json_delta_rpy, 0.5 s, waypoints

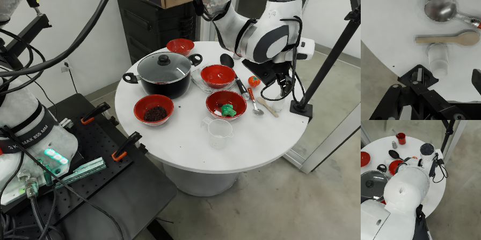R 709 -335 117, 28 -16 -95, 46 89 -1, 68. Camera 61 -467 594, 45 47 -75, 69 -72 -4

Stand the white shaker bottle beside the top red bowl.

{"arm": {"position": {"x": 18.2, "y": -7.4, "z": -3.5}, "rotation": {"roll": 0.7, "pitch": -0.7, "yaw": 1.5}, "grip": 0.77}}
